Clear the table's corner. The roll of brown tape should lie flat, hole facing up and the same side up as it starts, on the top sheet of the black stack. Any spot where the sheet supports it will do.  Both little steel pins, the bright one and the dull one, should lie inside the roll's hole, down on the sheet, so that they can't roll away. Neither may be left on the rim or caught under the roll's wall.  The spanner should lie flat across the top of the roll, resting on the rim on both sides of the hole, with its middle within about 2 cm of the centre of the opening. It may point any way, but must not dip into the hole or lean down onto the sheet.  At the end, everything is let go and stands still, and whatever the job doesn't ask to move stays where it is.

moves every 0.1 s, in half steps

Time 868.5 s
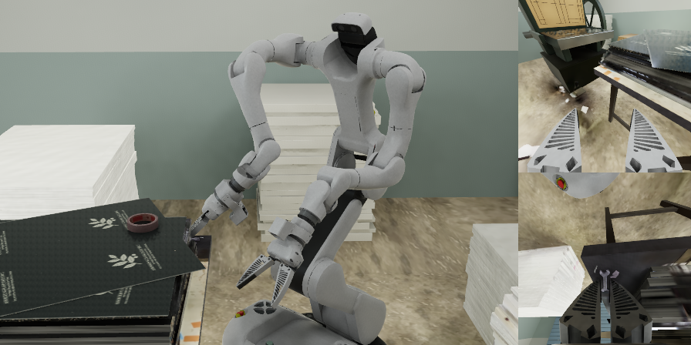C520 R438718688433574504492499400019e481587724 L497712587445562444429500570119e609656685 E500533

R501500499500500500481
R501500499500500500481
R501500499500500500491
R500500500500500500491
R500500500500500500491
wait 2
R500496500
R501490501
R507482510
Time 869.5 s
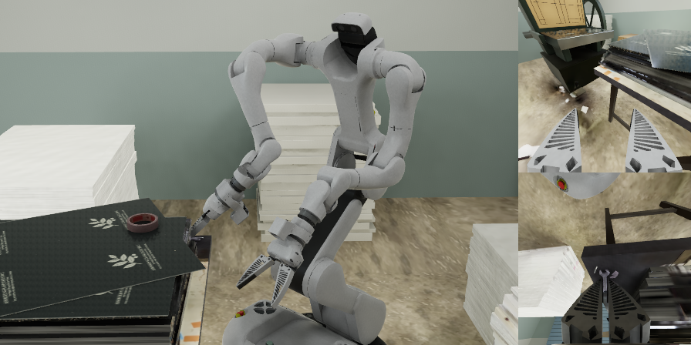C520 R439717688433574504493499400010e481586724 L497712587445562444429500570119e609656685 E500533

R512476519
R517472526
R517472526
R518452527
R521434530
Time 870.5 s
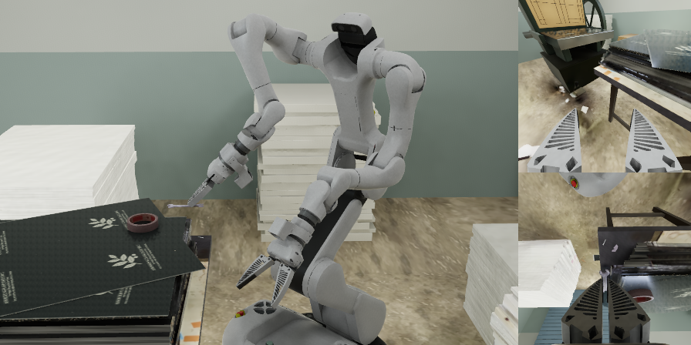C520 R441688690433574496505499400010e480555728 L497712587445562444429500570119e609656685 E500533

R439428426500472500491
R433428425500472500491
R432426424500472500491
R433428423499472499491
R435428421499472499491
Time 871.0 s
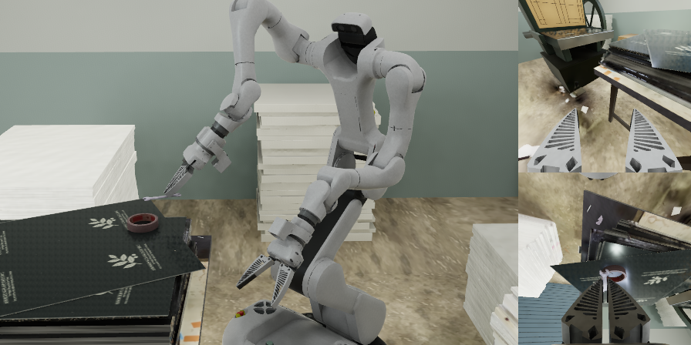C520 R425671671437575479531499405010e481539736 L497712587445562444429500570119e609656685 E500533

R458454454497484500491
R485480487e490496515
Re490502510
hold
hold
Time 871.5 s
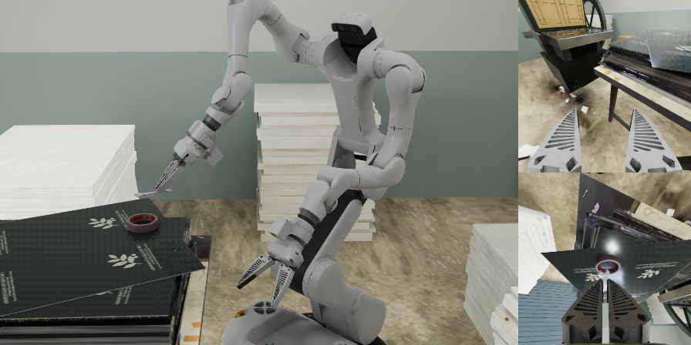C520 R422667667438574475535498406010e479537740 L497712587445562444429500570119e609656685 E500533

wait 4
R503506497e496506499
R512520486503496497491e482522501
R520536475503494494491e465542507
R520550472503494492491e452562513
R513558473502494490491e445578520
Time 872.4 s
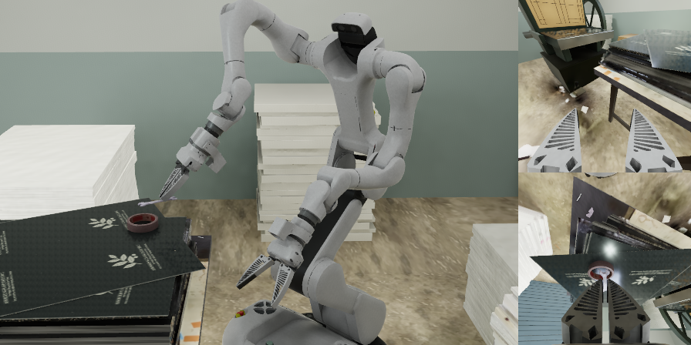C520 R426673661441576473540499408010e473546742 L497712587445562444429500570119e609656685 E500533

R499558482500498494491e443588527
R480552491e446596533
R460546505500506500491e451594539
R443542522500510503491e460588542
R439536532500510503491e468576539
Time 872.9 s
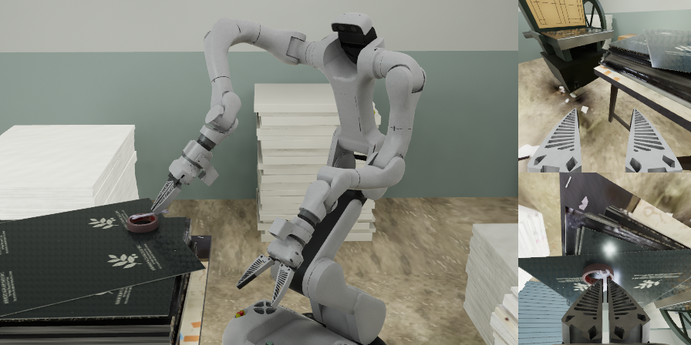C520 R418682658440575473538498408010e462566749 L497712587445562444429500570119e609656685 E500533

R446528533501510504491e480558534
R463518528503508503491e488536520
R484512515e494516508
R496504504
hold
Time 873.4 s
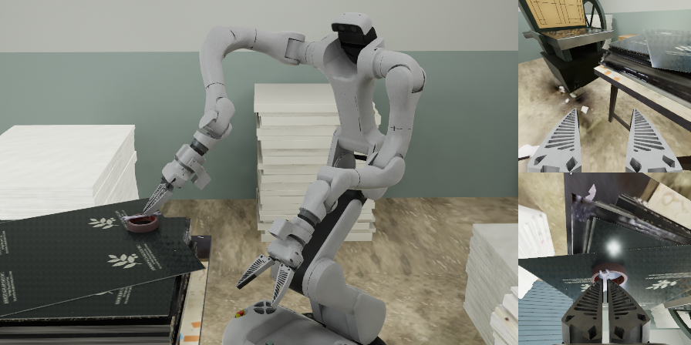C520 R412685662437574476534499406010e460573753 L497712587445562444429500570119e609656685 E500533

hold
hold
R499500499500500500514
R500500500500500500509
R500500500500500500508
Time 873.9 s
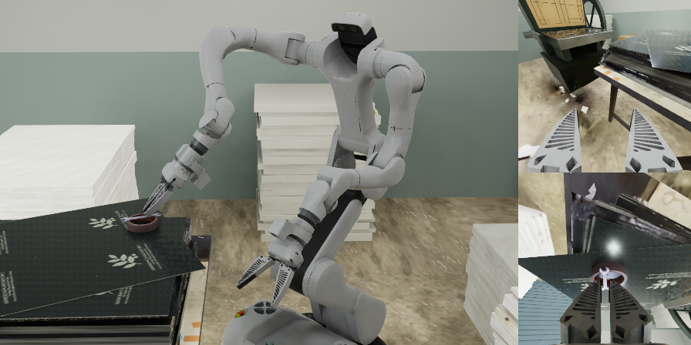C520 R412685662437574476534499406018e460573753 L497712587445562444429500570119e609656685 E500533

hold
hold
hold
R503494503
R504488507
R512476516
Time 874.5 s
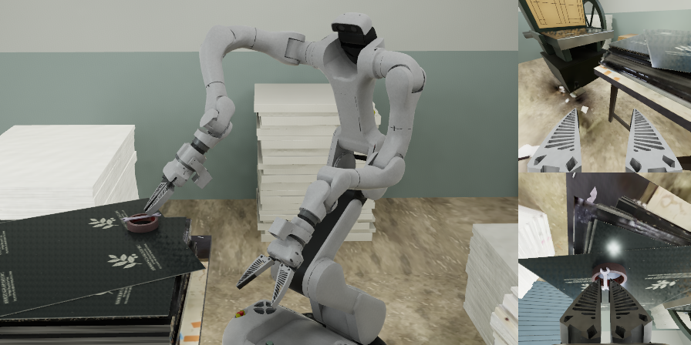C520 R413684663438575477535500406018e459572754 L497712587445562444429500570119e609656685 E500533

R519470529
R536454549499516499500
R550440566499532496500
R560432567497538494500
R560432570497538494500
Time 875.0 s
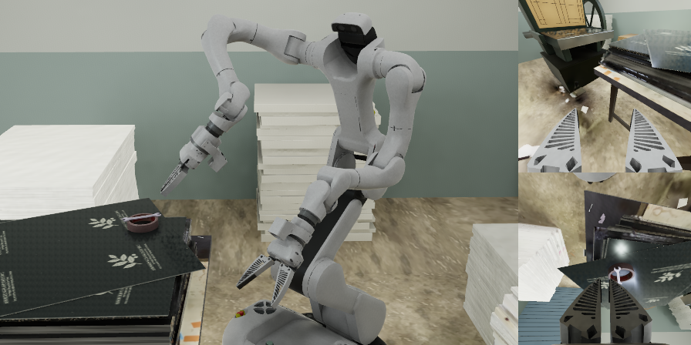C520 R425672678436577490514499401018e460564756 L497712587445562444429500570119e609656685 E500533

R560432573497538494500e519436488
R561432574497540494500e523428483
R557422567497538497500
R560426567499538496500
R535458542500522497500
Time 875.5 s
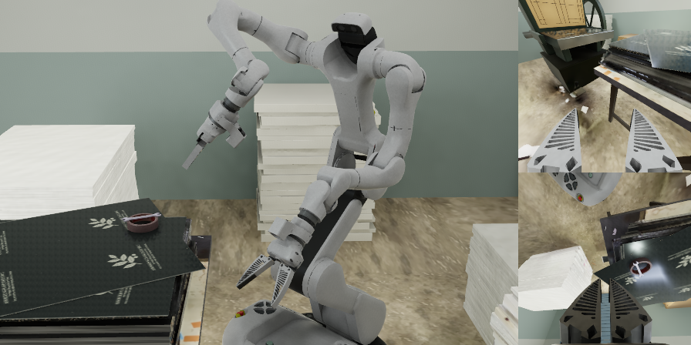C520 R440656696441580509482498402018e463552754 L497712587445562444429500570119e609656685 E500533

R508484511499506501500e511476495
R501498504e509484494
R497494500
hold
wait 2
R499510501501502499500e500502494
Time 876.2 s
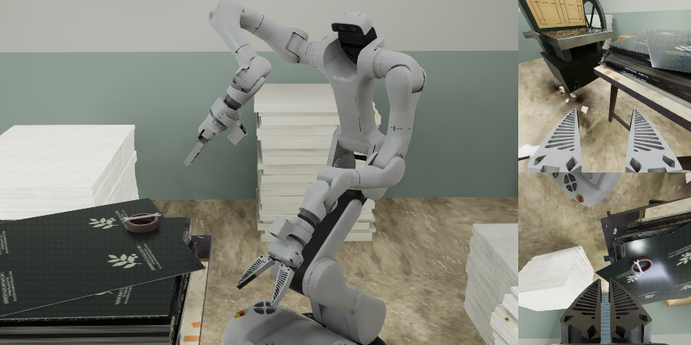C520 R441655697441580510480498402018e465550753 L497712587445562444429500570119e609656685 E500533

R501538501503504497500e503512480
R504574501506506494500e506528463
R507606504506510492500e509544446
R508626506506512492500e515556438
R511638506504512496500e522568428
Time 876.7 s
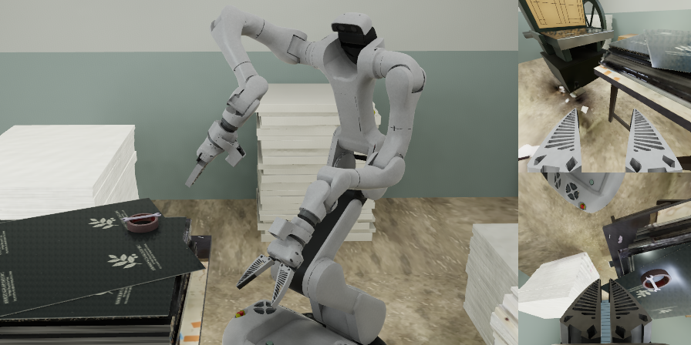C520 R442677699446582518472502404018e467558743 L497712587445562444429500570119e609656685 E500533

R517642506503510497500e529578427
R521638505501510499500e535582430
R523628500499510501500e539584437
R524614496497506503500e542580445
R524594496496504504500e539570457
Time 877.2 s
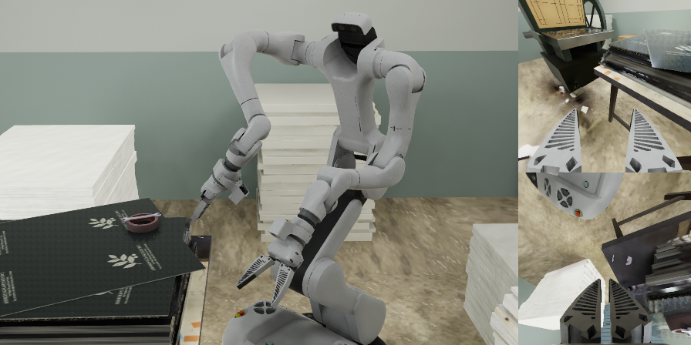C520 R446708699448582522463501407018e475575729 L497712587445562444429500570119e609656685 E500533

R521570493496504504500e533554468
R514544495e523536481
R509520497e510516490
R504506499
hold
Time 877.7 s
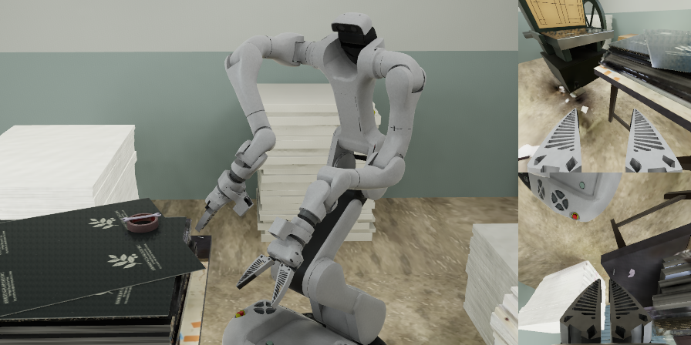C520 R448715699446582521462499407018e479582725 L497712587445562444429500570119e609656685 E500533

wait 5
R502504493500500500494
R502506484500500500494
R502508482
R500508477
R500504486
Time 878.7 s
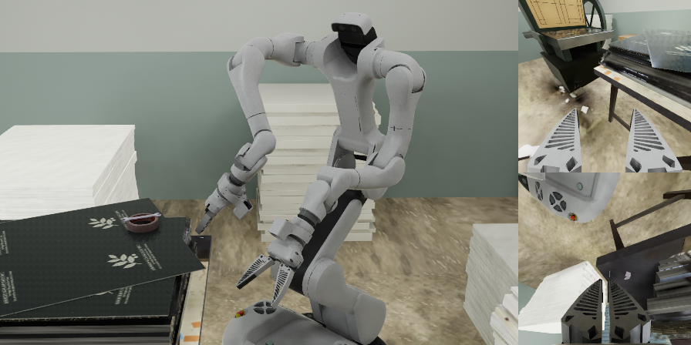C520 R448716696447582522461499408011e481584723 L497712587445562444429500570119e609656685 E500533

R502504487
R500504486
R499504484
R500502489
R500506494
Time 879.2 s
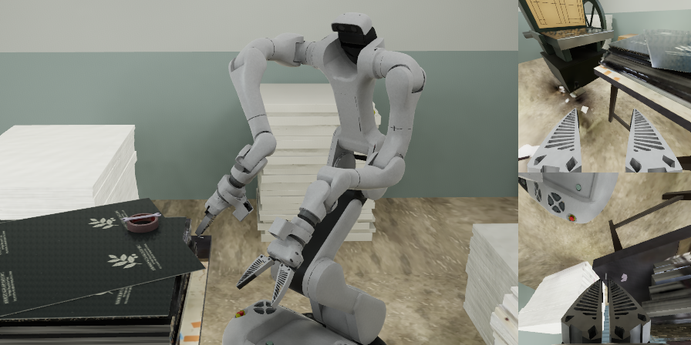C520 R448717693447582522461499408011e482585723 L497712587445562444429500570119e609656685 E500533

R500508497
R500510497
R499508496
R499506496
R499504496
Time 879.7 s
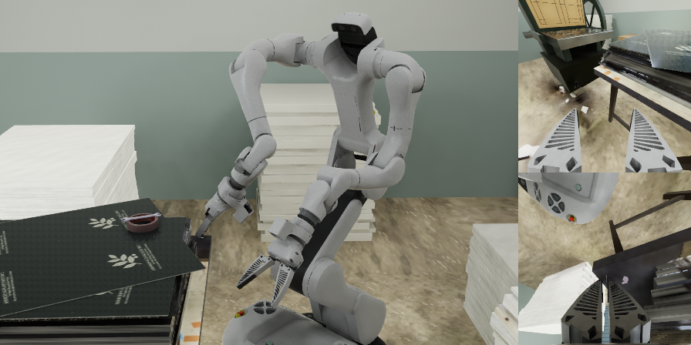C520 R449718694447582522461499408011e482586723 L497712587445562444429500570119e609656685 E500533

R499502496
R500500500500500500500
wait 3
R500500500500500500495
R500500500500500500495
R500500500500500500495
hold
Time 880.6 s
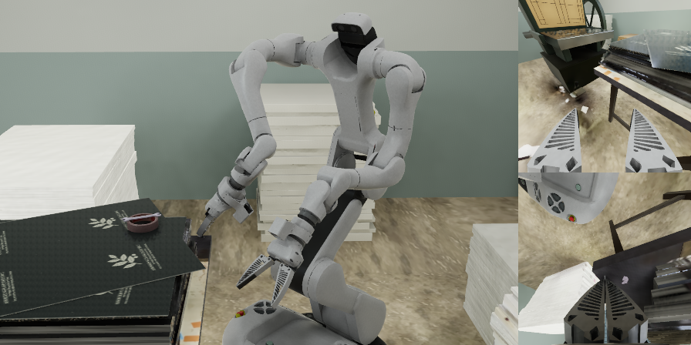C520 R449718694447582522461499408000e482586723 L497712587445562444429500570119e609656685 E500533

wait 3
R500502500
hold
hold
R499496499
R499490499
R499476499
R499466499
R497430500500490500500
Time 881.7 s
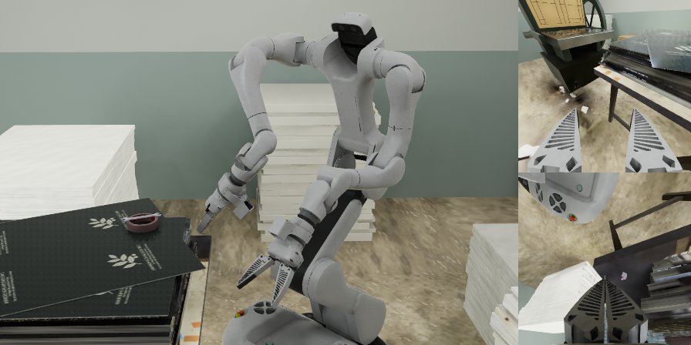C520 R449713694447582521463500407000e482580723 L497712587445562444429500570119e609656685 E500533

R496400499500480500500
R490380490499474501500
R488376484497472500500
R474380470497470500500
R460386458499472501500
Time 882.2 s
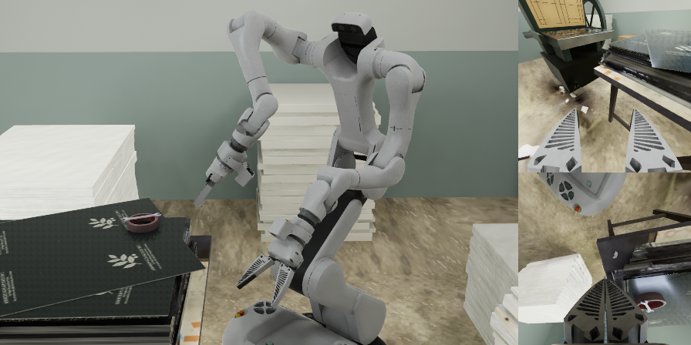C520 R446687691443582508485500401000e480553730 L497712587445562444429500570119e609656685 E500533

R443400447499472501500
R434414435499472501500
R430424431497474500500
R429428427497474500500
R428430428500472500500
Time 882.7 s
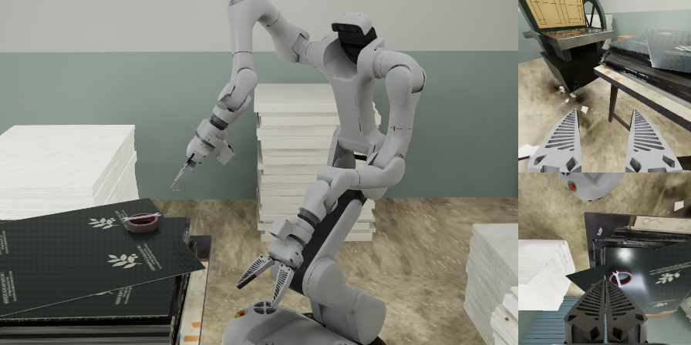C520 R430668675443582494510499401000e479538739 L497712587445562444429500570119e609656685 E500533

R428432428500472500500
R429432430499474499500e474496536
R429432430499474499500e470508535
R429436432499474499500
R430440434499474499500
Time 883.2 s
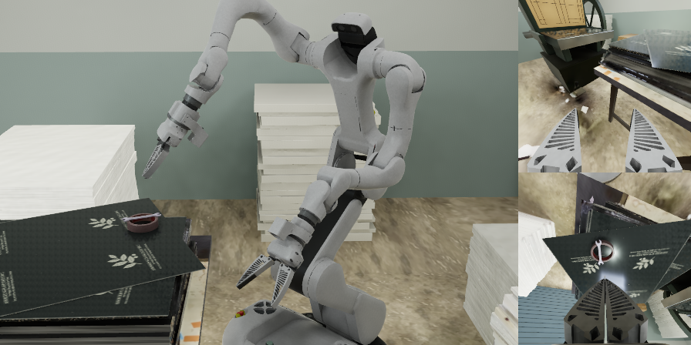C520 R412651656446581479535499406000e475538746 L497712587445562444429500570119e609656685 E500533

R457466464499486499500
R485490493
hold
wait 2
R500514497503498500500e494512497
R506550492504496499500e480544491
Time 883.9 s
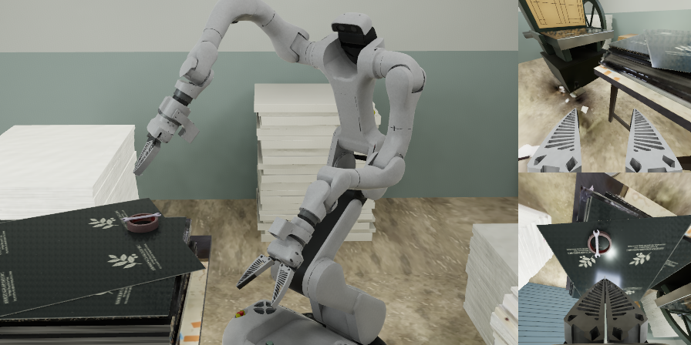C520 R409650653447582477539499408000e472542746 L497712587445562444429500570119e609656685 E500533

R517596486504496496500e463582491
R516630490e455616494
R508646500e453636501
R497646514500506497500e462642509
R487632530499512499500e471632517
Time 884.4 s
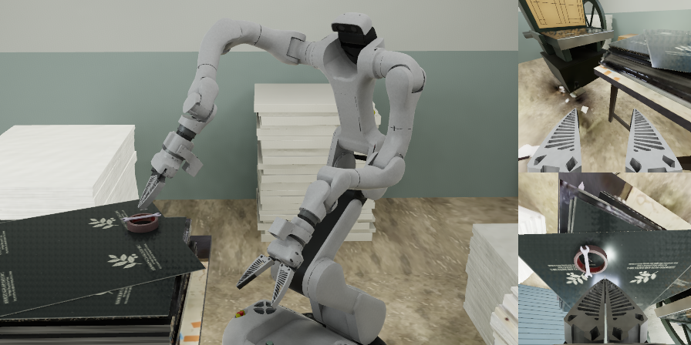C520 R411677649448582476541499409000e464568745 L497712587445562444429500570119e609656685 E500533

R480606536500514500500e483608520
R484572532500510500500e491572514
R493536518501506499500e497532508
R498510507
hold
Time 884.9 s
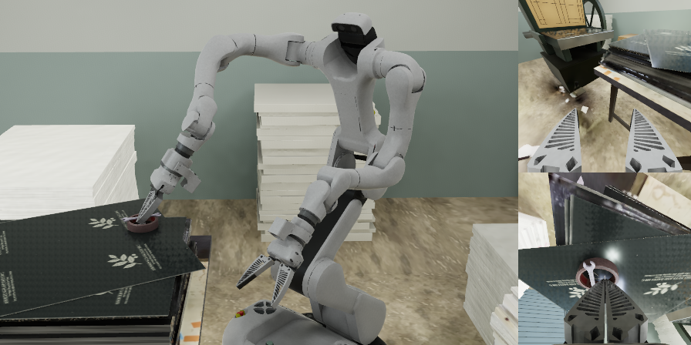C520 R408689654446582479535499406000e462581748 L497712587445562444429500570119e609656685 E500533

hold
hold
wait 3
R503502500499500499509
R503502500499500499509
R501502499500500500509
